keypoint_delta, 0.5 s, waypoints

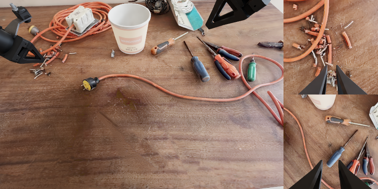R 164 161 284, -32 91 28, 66 0 75, 29. L -337 302 309, 20 92 35, 87 -1 -49, 16. Base. Camera 340, 0 87 50, 100 0 0

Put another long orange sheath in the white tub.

R500500500497500497503500503 L502514511504500499496500503 B500500500
